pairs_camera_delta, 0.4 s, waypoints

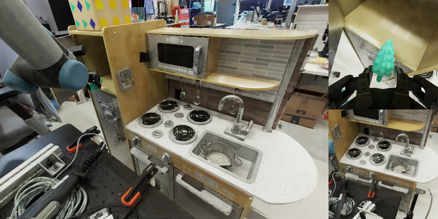R -316 -104 710, 19 38 91, 98 -10 -17, 40. Camera 578, -5 -84 -54

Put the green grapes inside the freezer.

position x=+18 y=-36 z=+59 rotation rx=-0.1 ry=+0.0 rz=+0.0 grip=-39
